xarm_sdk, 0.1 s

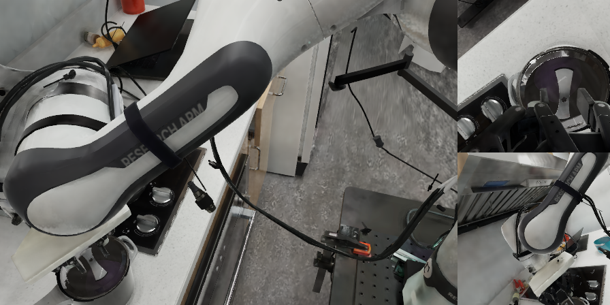R 593 182 111, -11 -8 -99, 57 81 -13, 36. Camera 296 437 665, 20 -68 -70, -96 -28 0
arm.set_servo_cartesian([593.1, 181.8, 110.7, -172.7, -2.3, 144.3])
arm.set_gripper_position(348)

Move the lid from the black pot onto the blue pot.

arm.set_servo_cartesian([594.7, 183.2, 107.9, -173.6, -1.8, 144.4])
